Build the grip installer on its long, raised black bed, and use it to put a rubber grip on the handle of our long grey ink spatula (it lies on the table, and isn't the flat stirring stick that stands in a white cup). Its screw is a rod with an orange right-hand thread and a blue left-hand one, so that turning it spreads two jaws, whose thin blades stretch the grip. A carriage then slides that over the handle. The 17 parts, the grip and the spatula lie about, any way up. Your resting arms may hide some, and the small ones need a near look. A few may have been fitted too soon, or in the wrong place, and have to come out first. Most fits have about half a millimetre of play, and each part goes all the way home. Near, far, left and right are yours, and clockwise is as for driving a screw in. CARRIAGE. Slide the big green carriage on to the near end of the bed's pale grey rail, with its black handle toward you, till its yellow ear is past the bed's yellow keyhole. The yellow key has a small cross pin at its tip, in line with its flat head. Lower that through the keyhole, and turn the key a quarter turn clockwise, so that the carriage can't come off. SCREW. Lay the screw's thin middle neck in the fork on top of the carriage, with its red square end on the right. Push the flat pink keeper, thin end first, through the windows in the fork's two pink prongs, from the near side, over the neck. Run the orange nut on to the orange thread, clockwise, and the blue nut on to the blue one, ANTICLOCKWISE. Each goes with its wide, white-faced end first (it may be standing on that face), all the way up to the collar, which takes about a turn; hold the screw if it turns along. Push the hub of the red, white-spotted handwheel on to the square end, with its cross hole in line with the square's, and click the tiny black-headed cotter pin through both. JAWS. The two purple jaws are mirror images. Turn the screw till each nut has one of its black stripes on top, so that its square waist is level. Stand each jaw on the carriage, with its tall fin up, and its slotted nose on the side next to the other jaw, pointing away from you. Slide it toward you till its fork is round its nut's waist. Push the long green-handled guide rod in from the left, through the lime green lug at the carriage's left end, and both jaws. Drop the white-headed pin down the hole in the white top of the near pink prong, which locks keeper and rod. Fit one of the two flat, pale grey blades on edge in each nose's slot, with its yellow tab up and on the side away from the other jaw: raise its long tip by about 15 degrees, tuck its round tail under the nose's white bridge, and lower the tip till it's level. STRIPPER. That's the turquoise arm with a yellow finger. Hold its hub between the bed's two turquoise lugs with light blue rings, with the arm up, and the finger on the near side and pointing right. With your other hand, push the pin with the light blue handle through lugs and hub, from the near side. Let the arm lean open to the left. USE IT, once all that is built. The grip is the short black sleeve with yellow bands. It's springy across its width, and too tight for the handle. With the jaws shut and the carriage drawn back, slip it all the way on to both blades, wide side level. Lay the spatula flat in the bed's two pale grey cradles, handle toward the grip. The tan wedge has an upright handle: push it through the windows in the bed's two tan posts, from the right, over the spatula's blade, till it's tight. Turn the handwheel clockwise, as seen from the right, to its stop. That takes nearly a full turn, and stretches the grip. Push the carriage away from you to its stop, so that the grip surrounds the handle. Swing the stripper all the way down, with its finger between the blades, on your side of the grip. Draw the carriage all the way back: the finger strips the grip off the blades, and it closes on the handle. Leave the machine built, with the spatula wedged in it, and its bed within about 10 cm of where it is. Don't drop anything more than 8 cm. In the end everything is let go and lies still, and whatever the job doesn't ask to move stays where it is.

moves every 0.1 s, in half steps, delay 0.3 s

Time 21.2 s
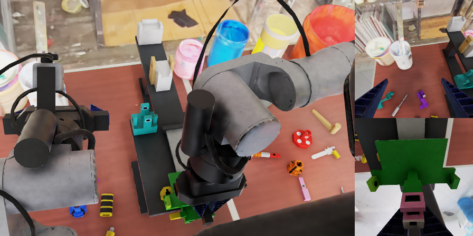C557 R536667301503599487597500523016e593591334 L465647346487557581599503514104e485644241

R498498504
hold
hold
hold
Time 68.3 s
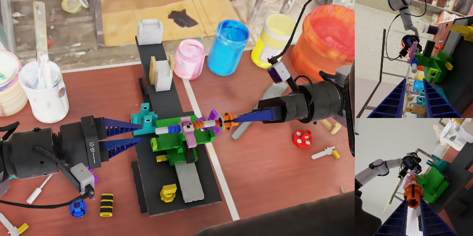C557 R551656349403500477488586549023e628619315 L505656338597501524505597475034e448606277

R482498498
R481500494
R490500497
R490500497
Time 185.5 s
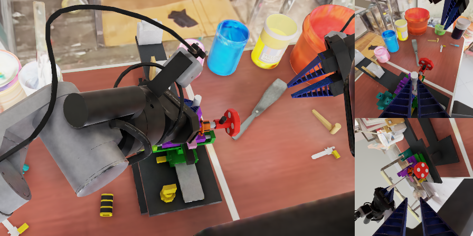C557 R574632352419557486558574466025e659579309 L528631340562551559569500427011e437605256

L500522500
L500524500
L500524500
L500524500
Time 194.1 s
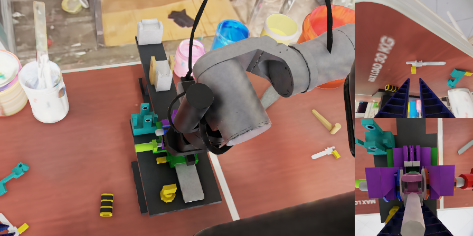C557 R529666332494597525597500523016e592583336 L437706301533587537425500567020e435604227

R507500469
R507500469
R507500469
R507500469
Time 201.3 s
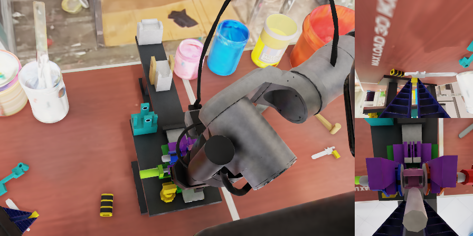C557 R532665316495597524597500523025e590583335 L452696307542579545430497571011e435602224

R502468446497490530500 L598402525530514483490e520520466
R504446464494482536500 L598402523530514481490
R500416502494476540500 L598400523532516483490
R496398538496480538500 L600402523532516483490
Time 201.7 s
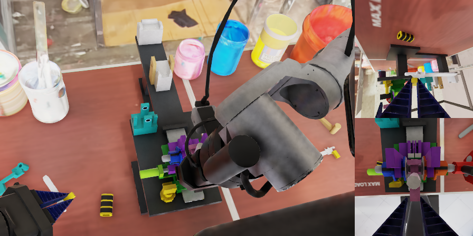C557 R533659314490597524597504524025e591580336 L471678311555564554437490577011e437601216

R496398554499482530500 L600400525532516483490
R493396566505482527500 L598398525530516481490
R495396568506482523500 L598396525532516481490
R495404564508484517500 L598400523532516483490
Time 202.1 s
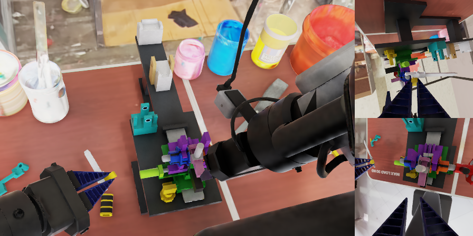C557 R533642312460591514586532540025e617574336 L494656316569542559445479580011e441607213

R495412562508486515500e536488482 L598400521530516483490
R497428548509486511500e523496488 L590406520530514485490
R499440542509488509500 L583416517528512485490e529552543
R501458530508492505500 L569430516521510488490e528546541
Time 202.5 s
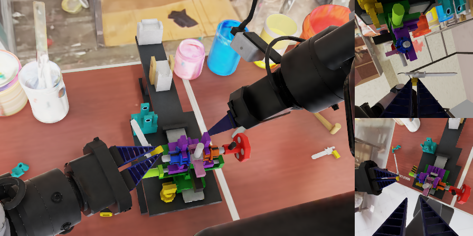C557 R532624322447584509575542552025e632567330 L511639320579522558450469581011e444614216

R501472526506496503500 L557442512517510490490
R500486514 L537458508513508493490
R501492508 L523472507508504497490
R503496506 L512486503
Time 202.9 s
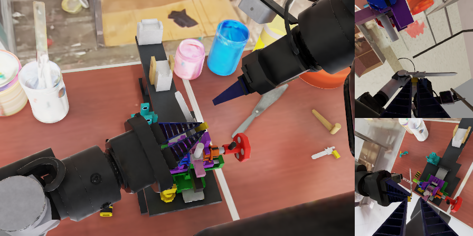C557 R532612329440580508566543561025e635566329 L528622323585504553453460578011e449623224

R503496506 L506492501
R501498506 L502496502
R501498506
R502498504
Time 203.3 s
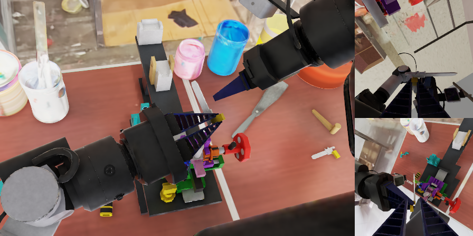C557 R532610330440580507565543563025e635565329 L534616324587498550454456578011e450626228

hold
hold
hold
hold
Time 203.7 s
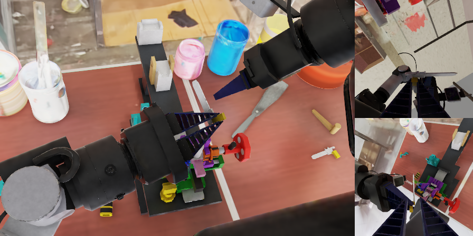C557 R532610331440580508565543563025e635566329 L534616325587498550454456577011e451626229

R494508499500500502491
R490516501498500502491
R486524496498498500495
R484524498
R486522498
R488518501
R490514499
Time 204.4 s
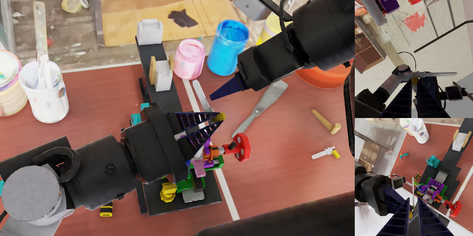C557 R530613331439579508565543563017e634567329 L534616325587498550454456577011e451626229

R492510497
R496506498
hold
hold
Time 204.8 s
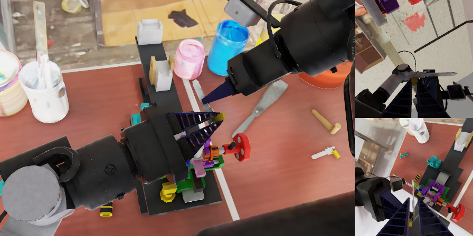C557 R528616331440579508564543563017e632569331 L534616325587498550454456577011e451626229

hold
R500502498498500502483
R500502498498500500483
R500500500500500500494
hold
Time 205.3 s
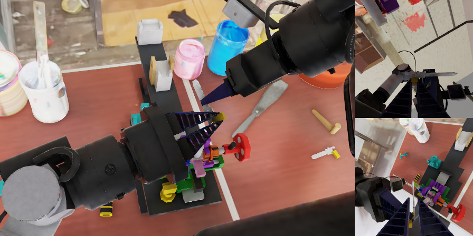C557 R527616331440579508565543563017e632569331 L534616325587498550454456577011e451626229

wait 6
L500500500500500500514
L500500500500500500512
L500500500500500500508
hold
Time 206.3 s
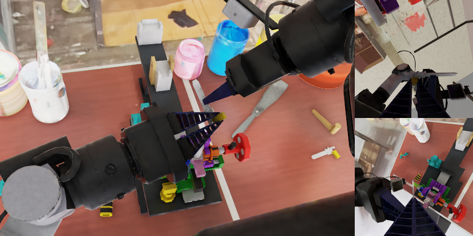C557 R527617331439579508564544563002e632569331 L534616325587498550454456577011e451626229

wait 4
L492500495
L483500490
L472502483
L464504478
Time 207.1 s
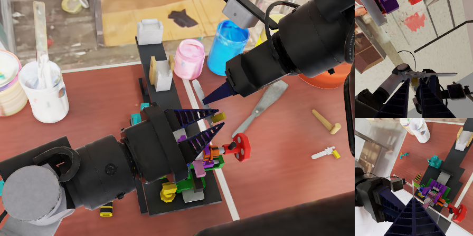C557 R527617331439579508564544563002e632569331 L534616325587498550454456577021e451626229

R499518508501506494499 L446518476495496506500
R496536516500512486499 L432532474489494511500
R494560521500518478499 L423550471482490516500
R493574531501524474499 L415562471479488522500
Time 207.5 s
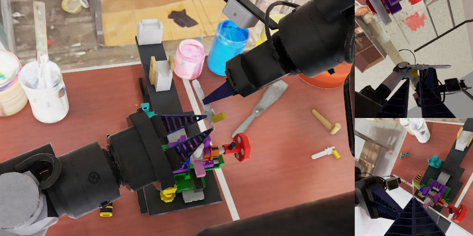C557 R527617331439579508564544563002e632569331 L529616321587497550454456577021e450625224

R491590541500528468499 L411566468477488524500
R490598553502534464499 L409566470475486523500
R491594549502532466499 L417560471478486522500e494456459
R491586541501528468499e403536501 L427556472480488520500e500466468
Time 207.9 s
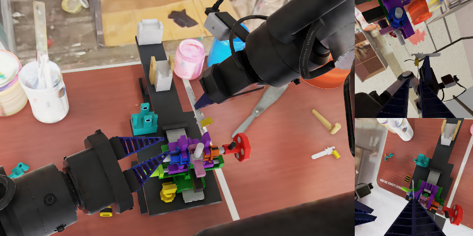C557 R526628336452587515578533553002e622571334 L514625316583513555454459579021e446615213

R497572530501524474499e422536497 L440544479484492514500
R498562514500520480499 L450536482487494513500
R503544510500514486499 L465526488491494509500
R502530504499510490499 L477518489495496506500
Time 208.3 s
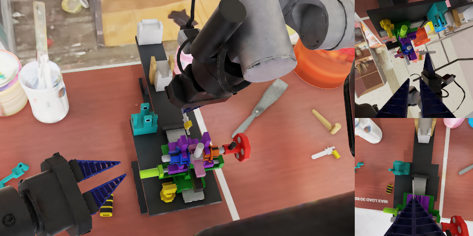C557 R524648347482595525594510533002e600577337 L495639310573536558453465581021e444605204

R502512504501506494499 L489508495
L494502497
hold
hold
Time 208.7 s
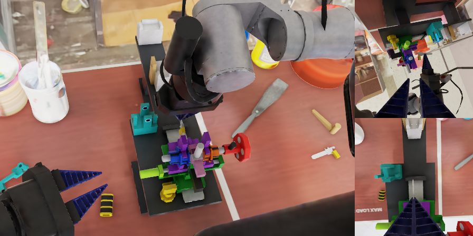C557 R524657348492596526597501523002e592580336 L489643307569543558452467581021e444602202

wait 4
R500506498
R501510494
R501512490
R499512488502498502499
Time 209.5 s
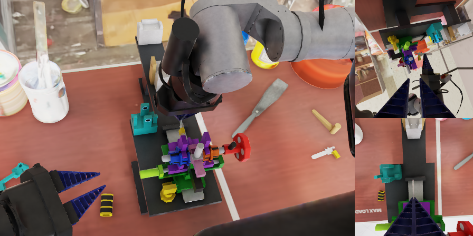C557 R524657349494596526597500523002e591581336 L488644307569543558452467581021e444601202

R499512492
R500512496
R502510498
R500510498
